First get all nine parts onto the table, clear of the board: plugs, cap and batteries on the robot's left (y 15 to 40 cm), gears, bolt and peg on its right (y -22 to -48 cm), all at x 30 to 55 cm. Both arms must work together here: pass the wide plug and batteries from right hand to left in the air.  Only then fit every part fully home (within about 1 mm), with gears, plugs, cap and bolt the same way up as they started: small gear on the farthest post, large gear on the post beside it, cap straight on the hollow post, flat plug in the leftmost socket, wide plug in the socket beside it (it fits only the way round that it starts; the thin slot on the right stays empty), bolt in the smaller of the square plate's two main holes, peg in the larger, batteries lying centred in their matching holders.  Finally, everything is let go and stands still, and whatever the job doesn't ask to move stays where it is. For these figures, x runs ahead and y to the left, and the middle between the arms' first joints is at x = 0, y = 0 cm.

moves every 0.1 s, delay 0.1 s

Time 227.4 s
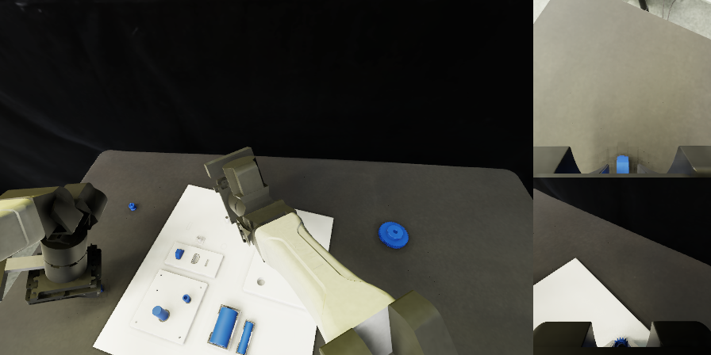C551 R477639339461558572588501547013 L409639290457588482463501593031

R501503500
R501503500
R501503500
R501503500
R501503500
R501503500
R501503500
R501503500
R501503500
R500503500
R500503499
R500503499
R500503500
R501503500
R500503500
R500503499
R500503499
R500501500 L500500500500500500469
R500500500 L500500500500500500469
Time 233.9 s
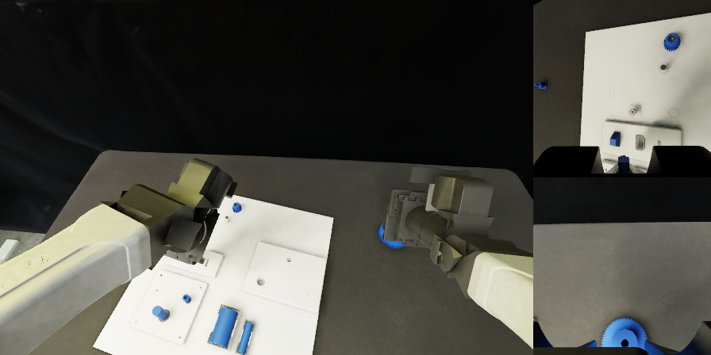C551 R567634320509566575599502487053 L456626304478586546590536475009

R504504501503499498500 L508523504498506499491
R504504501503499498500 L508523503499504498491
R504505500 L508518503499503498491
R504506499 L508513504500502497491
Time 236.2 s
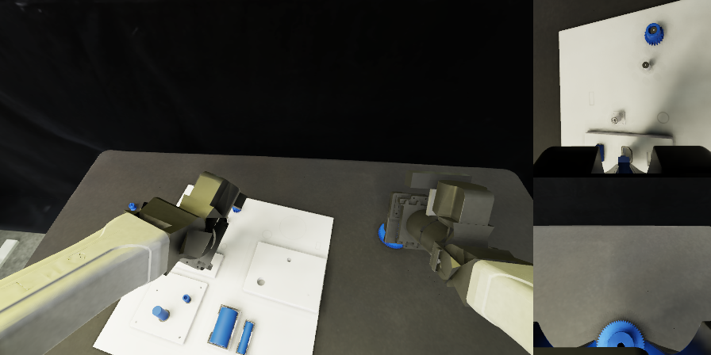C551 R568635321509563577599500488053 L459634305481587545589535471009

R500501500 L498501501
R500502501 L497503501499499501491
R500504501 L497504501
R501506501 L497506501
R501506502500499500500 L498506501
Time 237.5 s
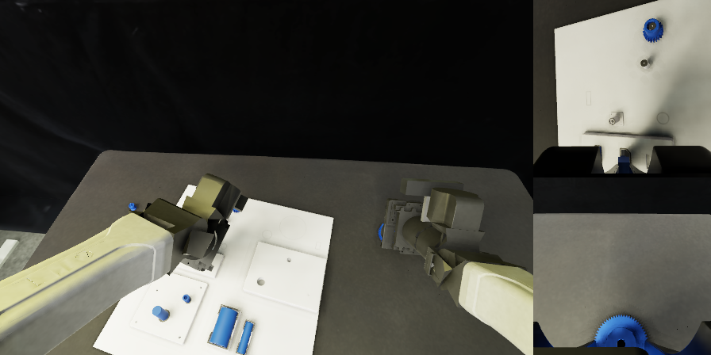C551 R568641320508565576599501489053 L459636305481588544589535470009

R501497503 L503507501
R501498503 L504507501499501500491
R501498503 L504507502
R501498502 L505507503500501500491
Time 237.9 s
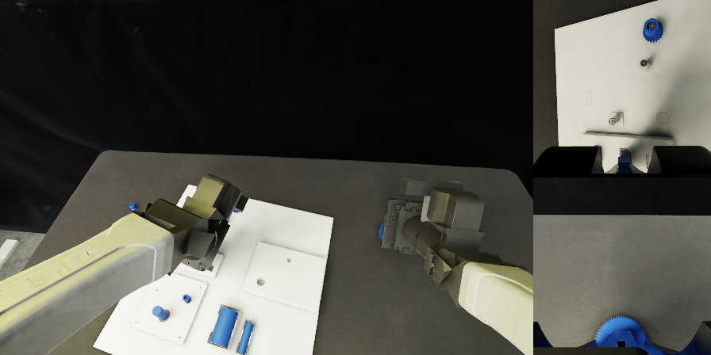C551 R568641321508564576599500489053 L459636305480587544589535470009

R501498501 L507507503
L508507503
L509507504501501498491
L508506504
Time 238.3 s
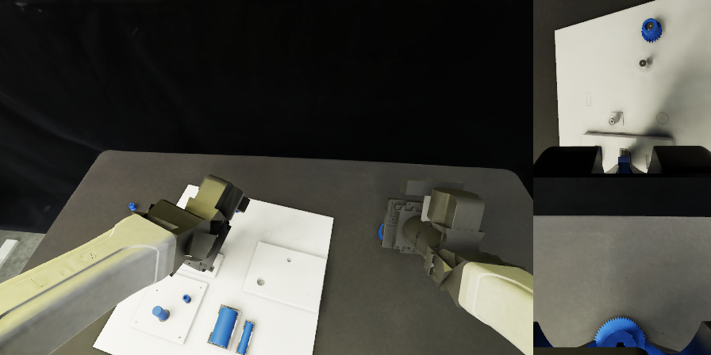C551 R568641321508564577599500489053 L459636305479587545588537469009

L508507503
L506506502
L505505500
L505505500
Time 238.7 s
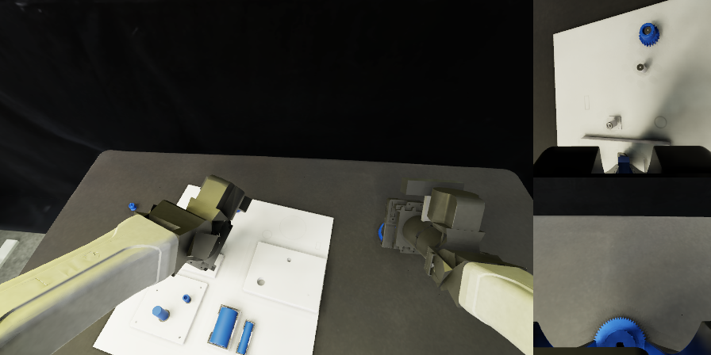C551 R568641321508564577599500489053 L460636306480587546588537469009

L505505500
L504504500
L505503499
L504502499
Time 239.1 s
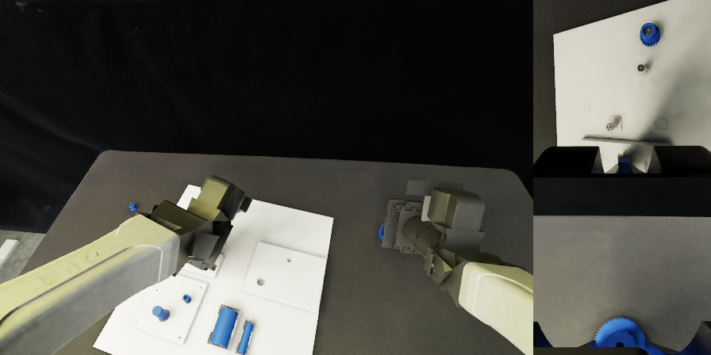C551 R568641321508564577599500489053 L459637306480586546588537469009

L504502499
L504502499
L504502499
L504502499
L504502499
L504502499
L503502499498500492491
L502502499498499485491
L500502499497499478491
L500502499497499474491
L500502499496500474491
L499502498496500476491
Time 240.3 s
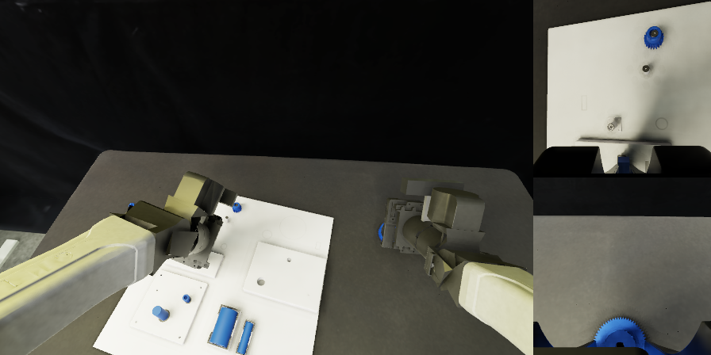C551 R568641321508564577599500489053 L459637306498590544594516471009

L498502498497500481491
L497501498498500487491
L497501498499500493491
L497501498
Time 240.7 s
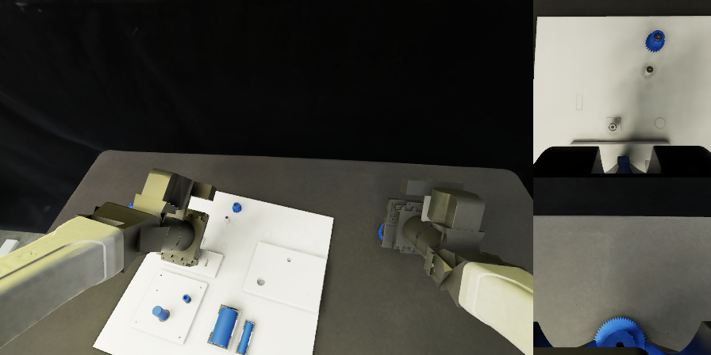C551 R568641321508564577599500489053 L459638306513590541596499472009

L497501498
L497501498
L497501498
L497501498
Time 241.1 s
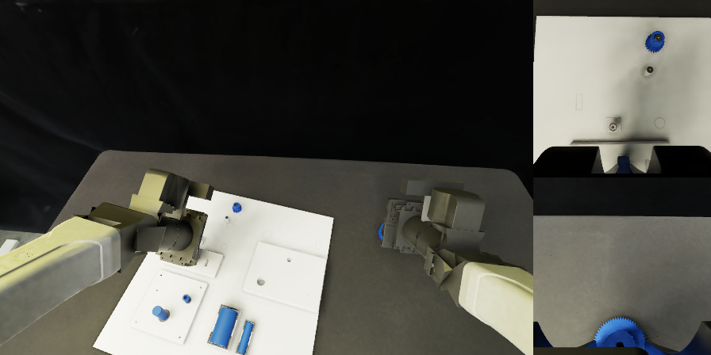C551 R568641321508564577599500489053 L459638306514590541596498472009

L497501498
L497501498
R500499501500500500460 L497498498
R500499500500500500460 L497496498
R500499500500500500462 L497496498499500500516
R500499501500500500471 L497496498499500500516
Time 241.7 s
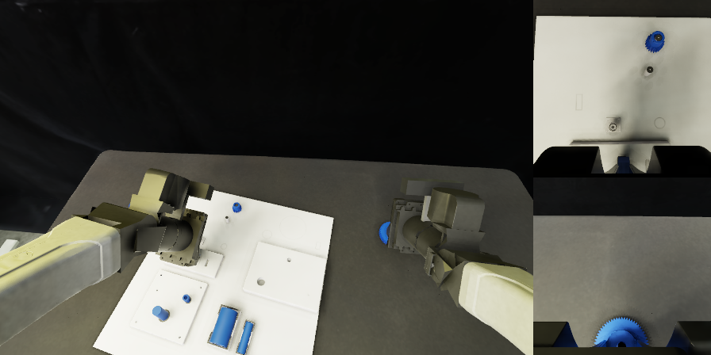C551 R568641321508564577599500489030 L459638306514590541596498472010

R500500500500500500471 L497496498499500500516
R500499500500500500471 L491496500501499503500
L490496501501499504500
L490496501501499504500
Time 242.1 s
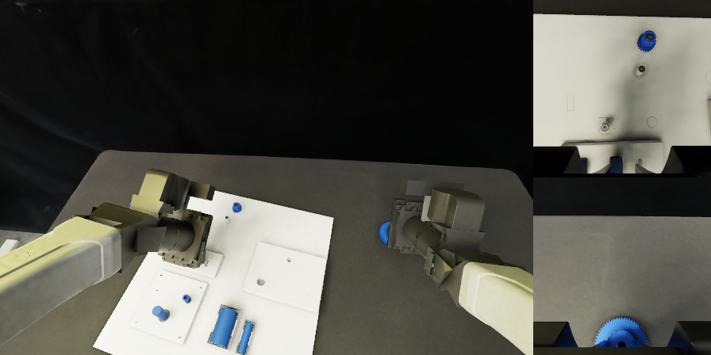C551 R568641321508564577599500489030 L461638306517590540596494471025

L490496501501499504500
L491496501501499504500
L492496500501499503500
L494496500501499503500
R500493501 L494495500501499503500
R500488500 L494493500
R495476501 L496488500
R490466501501499500490 L499483501
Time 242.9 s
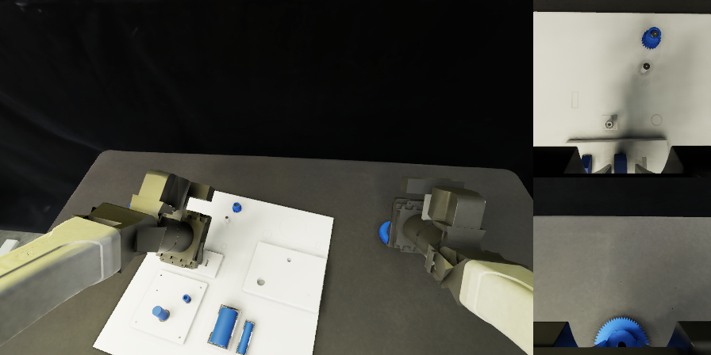C551 R568639321508564576599500489030 L458638305514591539596498472025

R477464502502496500490 L502476504
R466469502503494500490 L504470507503500498500
R465482500501494500490 L504471509504500497500
R461495498499493500490 L504472508504500497500
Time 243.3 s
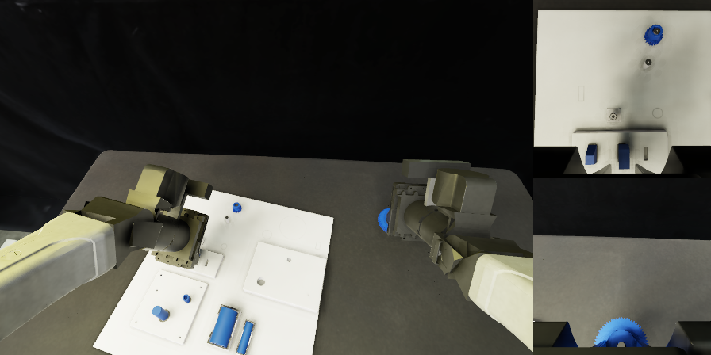C551 R560627323504560580600500495030 L458633305512591539596499472025

R461502499499494500490 L503475505503500497500
R458502500500493500490 L502475505502500498500
R454501502502493501490 L499478509502499498500
R454501503503493501490 L495480512503498498500
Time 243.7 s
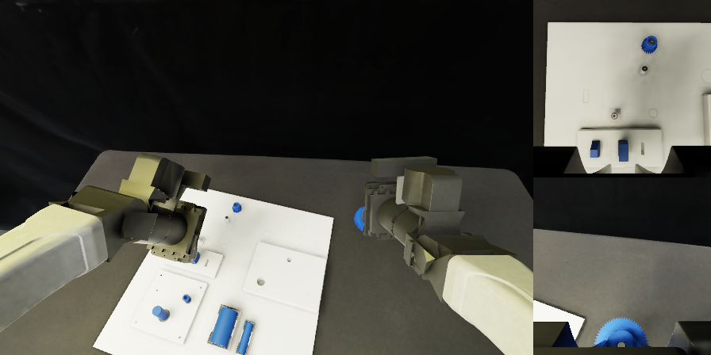C551 R547627323496561579600500505030 L458628305512591539596499472025

R455501504504494501490 L491484514503497498500
R471502504503497500490 L493490511502497498500
R471503505503497500490 L491491514502497498500
R468505506503496500490 L489493517502496498500
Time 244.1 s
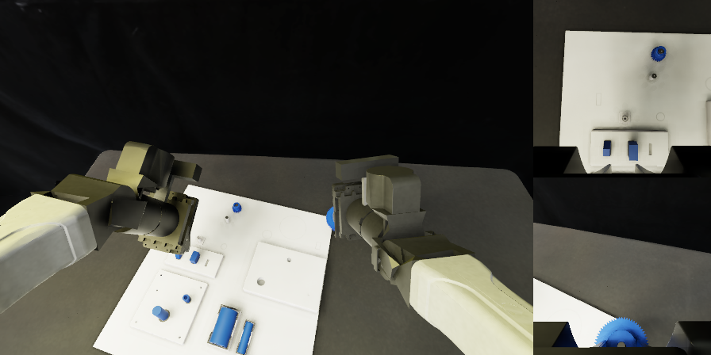C551 R533626323488559580599501515030 L454625307511591540597499475025

R461505508504495501490 L485494521503495498500
R469506508503496501490 L489498517502496498500
R466508508503496501490 L487503518501496498507
R465510508502496501490 L486506520500496498507
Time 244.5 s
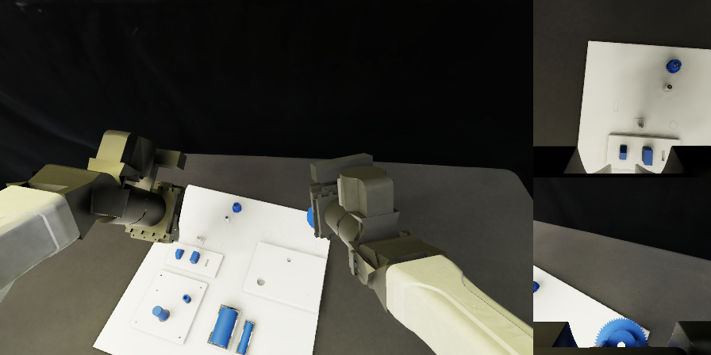C551 R523625323482556581598500522030 L449622311509590543598500480028

R459510509502495501490 L481505525500495498505
R468510507502496501490 L486504520500496498500
R465510506502496501490 L486503520500496498500
R464510507502496501490 L485504520500495498500
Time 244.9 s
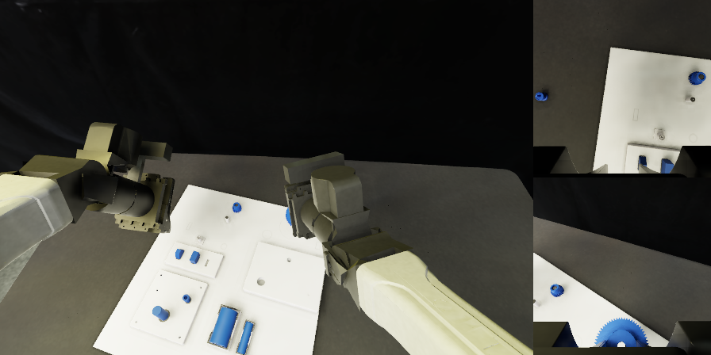C551 R511624324475554580596500529030 L442623316506590544599500486033

R458511509502494501490 L481504525501494498500
R468511507501496501490 L485506520500495498500
R466511505501495501490 L483506519500495499500
R464511506502495501490 L484505520500495499500
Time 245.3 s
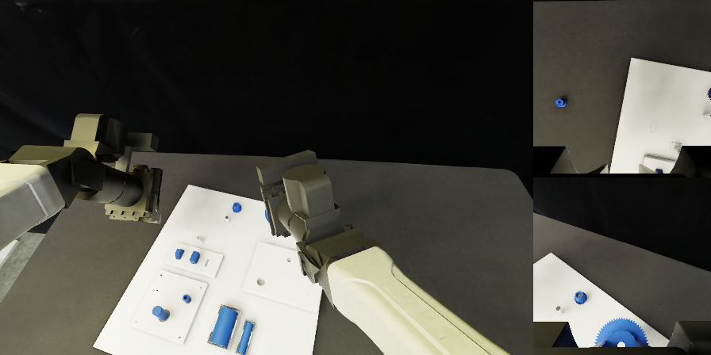C551 R500624325469553579593500536030 L436622322503589545600500492033

R457512508502493501490 L480505524500494499500
R466513505501495501490 L483505519501495498500
R463513503501494501490 L480507519500494499500
R462513504501494501490 L480509520500494499500
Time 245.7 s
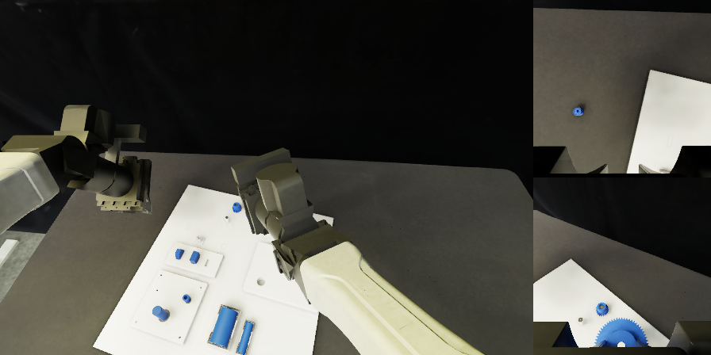C551 R489624327463550578591500542030 L429622326500589546600501498033

R460513506502493501490 L480510524500494499500
R460514505501493501490 L475513526501493498500
R462515502501493501490 L472515525500492498500
R472515502500495500490 L479514520500494498500
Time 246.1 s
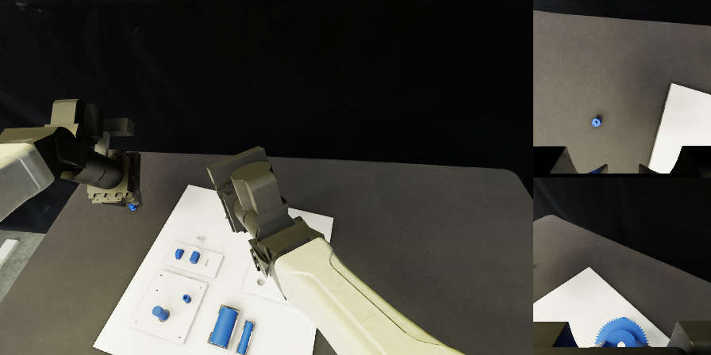C551 R478623329458547577588500548030 L421623333496589546600502505033

R482516501499496500490 L484516518500494498500
R489516501 L489517515500495498500
R491518500 L491518516500496498500
R493519500 L493515514501496498500
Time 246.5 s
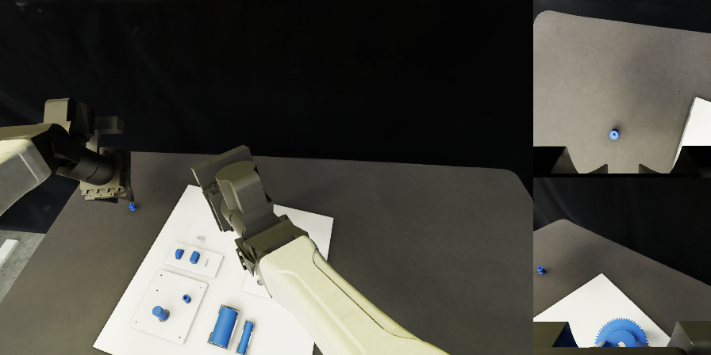C551 R474622329455546577587501550030 L416626337494589546600502509033

R495523500 L493516512501497498500
R495525499 L495515511501497498500
R496526499 L496516512502497498500
R495527499 L498517513502498498500
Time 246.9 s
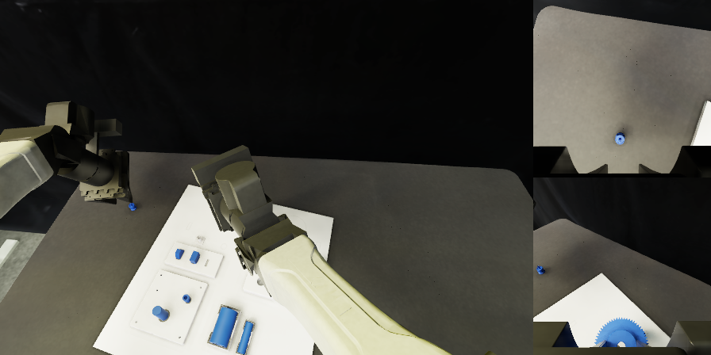C551 R474624329455547576587501550030 L414629337493589544599503511033

R495528499 L498516514503498498500
R496529499 L498515513503498498500
R496529498 L499515511502498498500
R497530497 L499516510502498497500
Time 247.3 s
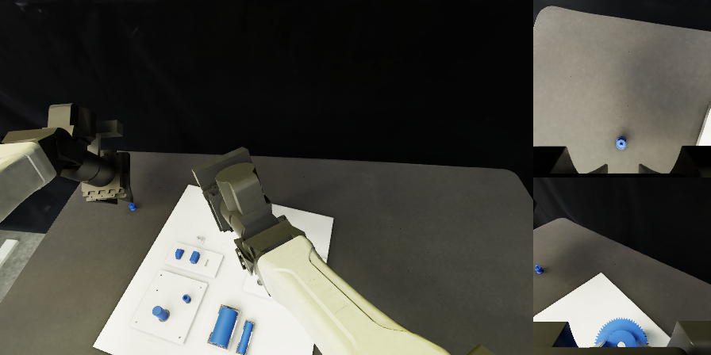C551 R473625330455546577587501550030 L413629338492589546599503511033

R497529496 L499516508501498497500
R498529495 L500516508501498497500
R498529495497499498490 L501516507500498497500
R498529495497499498490 L501516507500498497500
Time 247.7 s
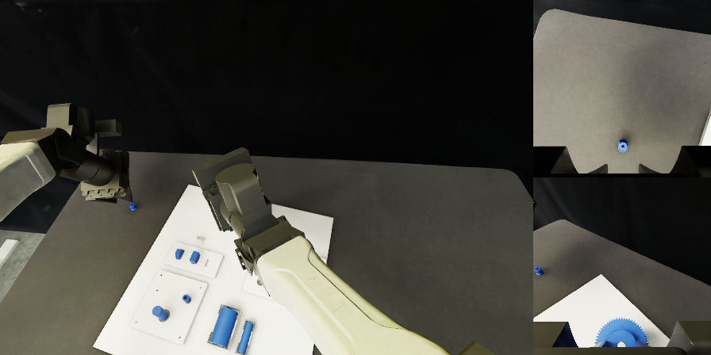C551 R473625330455545577587501550030 L413630339492588546599503512033

R498529495497499498490 L501516506500499497500
R498529494497499498490 L501512506
R498527494497499498490 L501505505
R498517495 L502499504
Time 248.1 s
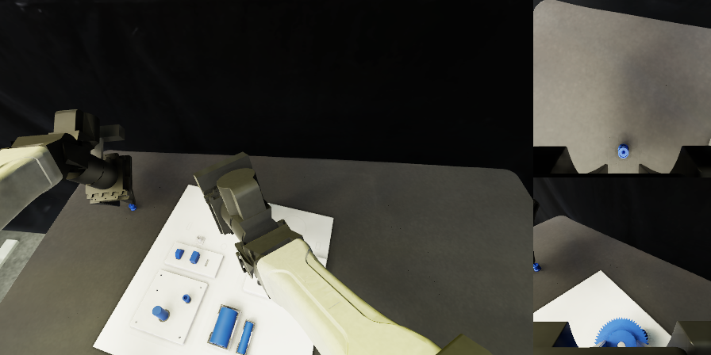C551 R474631329455548576586501550030 L412634340492589545599502513033

R497504499 L502497503
R498493502 L502498501
R499491503 L501498501
R500493502 L501498500
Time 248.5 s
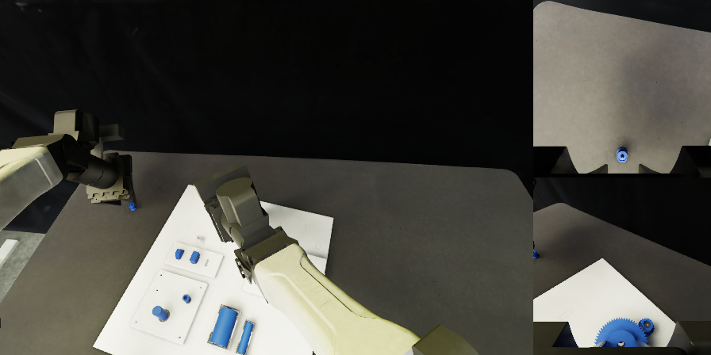C551 R473634329455548575586501551030 L413634340493589546599501513033

R500494501
R500495501
R501495501
R501495501
R500495500
R500495500
R500495500
R500496501
R500496501
R500496500
R500496500
R500496500
R500496500
R500496500
R500496500
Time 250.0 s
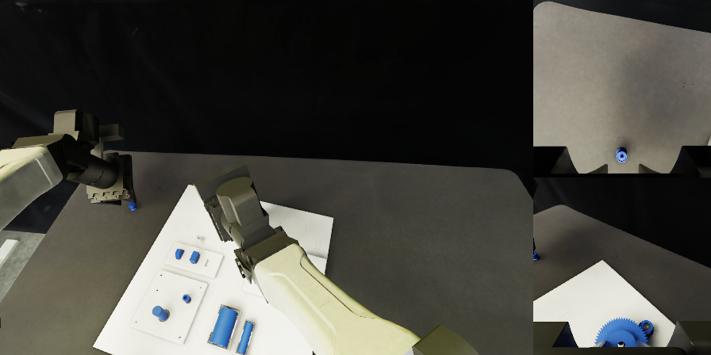C551 R473633329455548575586501551030 L413634340494589546599500513033

R500498500
R500501500 L499501501
R500504500 L499503502
R500506500 L499506503501499501500
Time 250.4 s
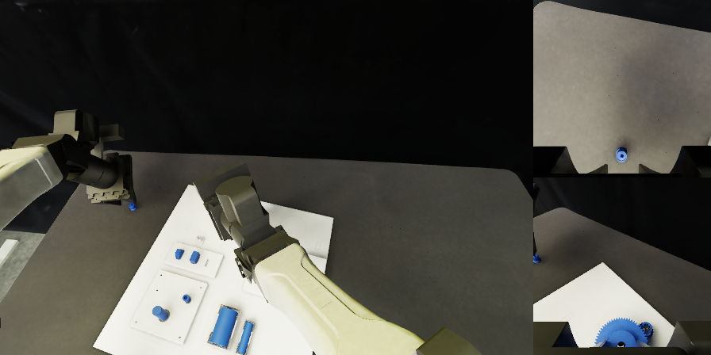C551 R473632329455547576586501551030 L413634340494589546599500513033

R500508500499500499490 L498510503
R500509500 L498514504
R500511500 L498519503
R500511500 L499522501
R500511500 L499525499
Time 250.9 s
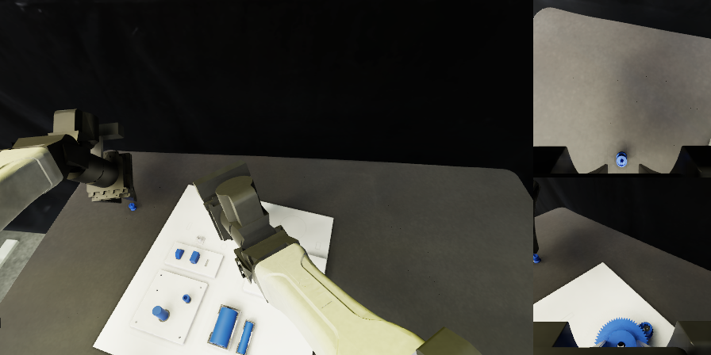C551 R473632329455547576586501551030 L413635342493588548599500513033

R500511500 L499524499
R500511500 L499522500
R500511500 L499520500
R500511500 L499520499
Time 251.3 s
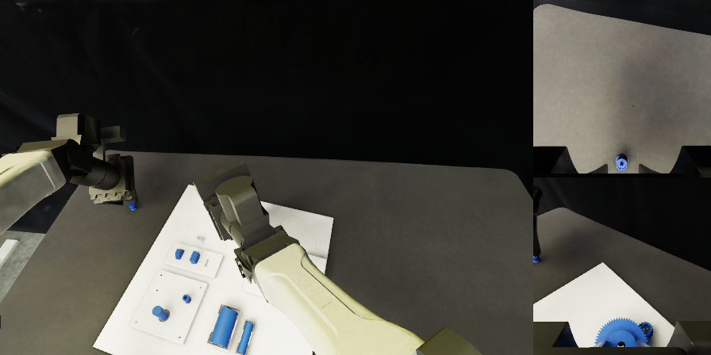C551 R473632329455547576586500551030 L413636342493587548599500513033

R500511501 L499519498
R500511501 L499519497
R500511501 L499519497
R499507502 L499520496497499500500
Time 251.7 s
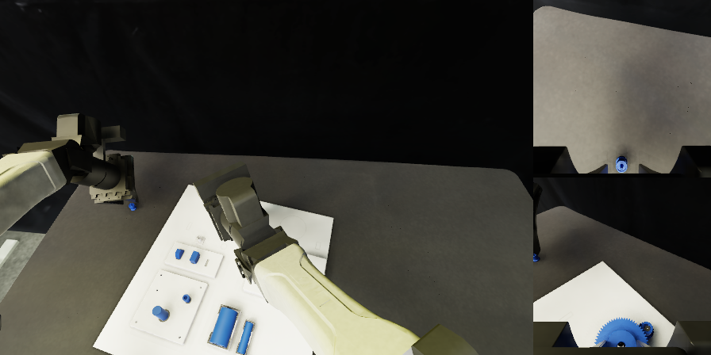C551 R473635329455548575586500551030 L413636342493587549599500513033

R499502502 L499517497
R499502502500500501490 L499511498
R499502503 L499502500
R499502503501500501490 L499497501
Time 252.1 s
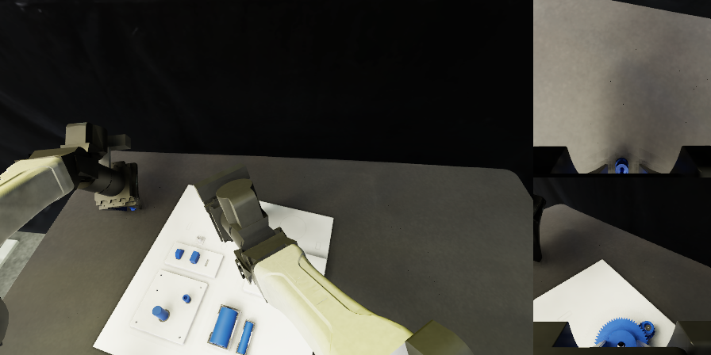C551 R472635329455547576586500551030 L413642341493589545599501513033

R499503502500500500490 L499495502
R499503501498500500490 L499496501
R500502501497500499490 L500496501
R500503501495500498490 L500496501
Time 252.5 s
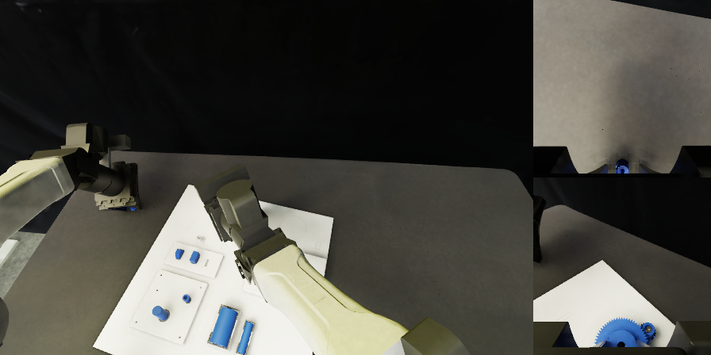C551 R472635330455547576586500551030 L413642341493589546599501514033

R500502500494500497490 L500496501
R500503500493501496490 L500496501
R500503501493501496490 L500496500
R501503501492501496490 L500496500
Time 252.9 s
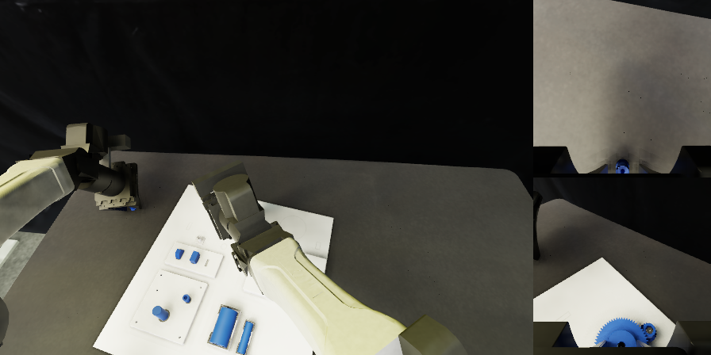C551 R472636330456553573586501551030 L413642341493589546599501514033

R500503501492500496490 L500496500
R500504500493500496490 L500496501
R501504501493501496490 L500496500
R501504501493501496490 L500496500
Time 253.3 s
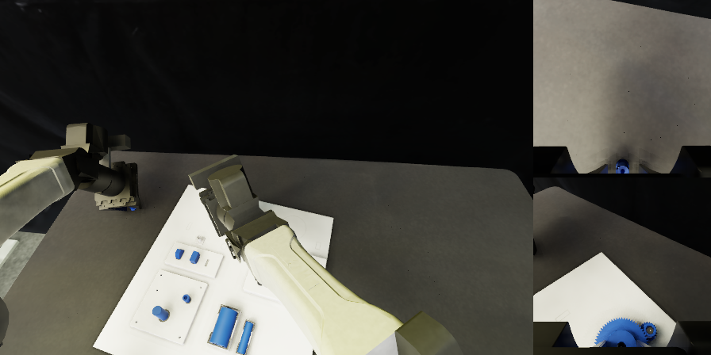C551 R472636330458559569586501551030 L413642341493589546599501514033

R501503500495501497490 L500497500
R501502500497500499490 L500496501
L500497500
L500497500
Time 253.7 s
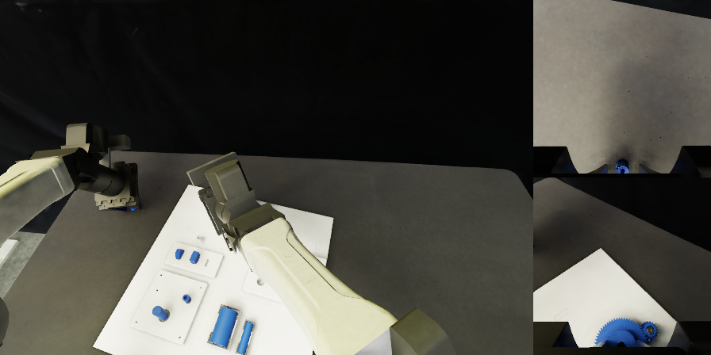C551 R472637330459562567586501551030 L413642341493589546599501514033

L500497500
L500497500
L500497500
L500498500
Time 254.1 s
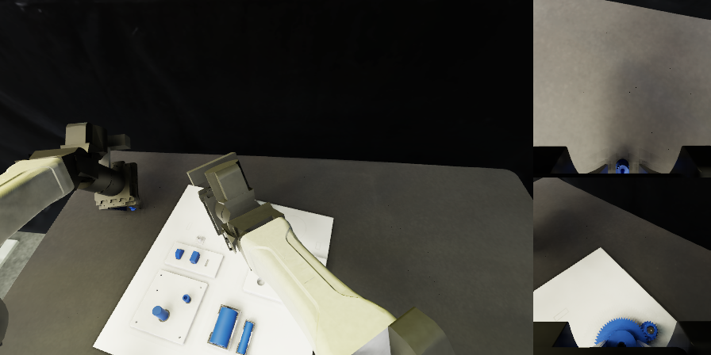C551 R472637330459563566586501551030 L412641341493588546599501514033

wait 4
R499501499
R499502499499498500490
R500503499499497500490
R500504500499496500490
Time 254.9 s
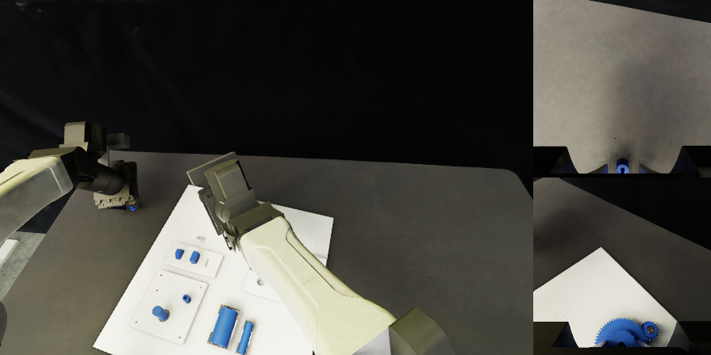C551 R471637330459563566585501552030 L412641341493588547599501514033

R499505499499495500490
R499505499499495500490
R499505499500494500490
R499504500500494500490
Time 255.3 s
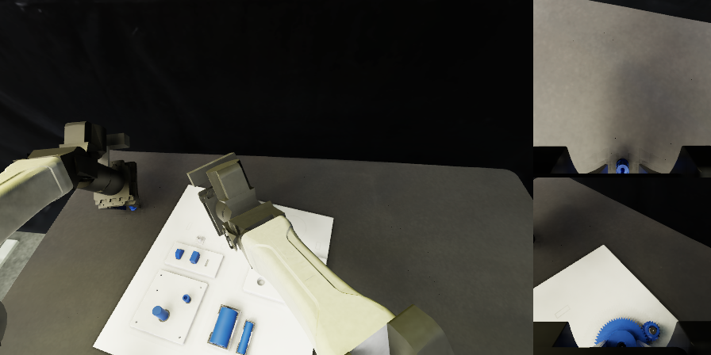C551 R471638330457564564584501555030 L412641341493588547599501514033

R499504500500494500490
R499505499500494500490
R499504499500495500490
R499504499500495500490
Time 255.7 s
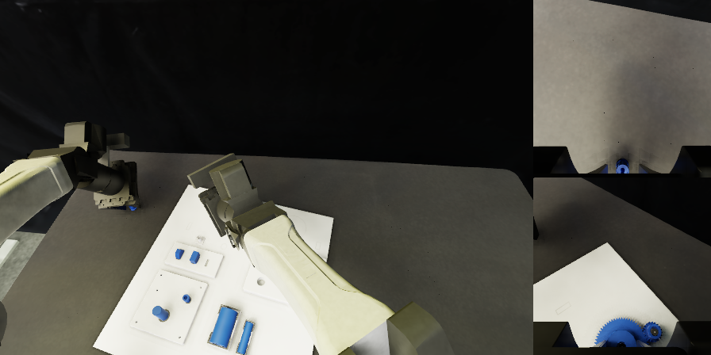C551 R471639330455564562581501559030 L412641341493588547599501514033

R499503500500496500490
R499503500499497500490
R499503499
R499503499
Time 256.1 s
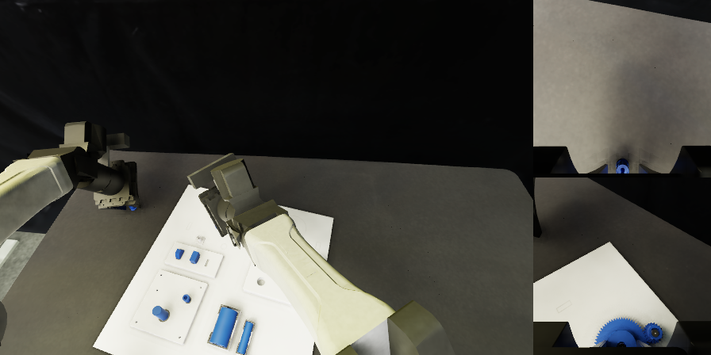C551 R471639330453564561580501560030 L412641341493588547599501514033

R499503499
R499503499
R499503499
R499503499
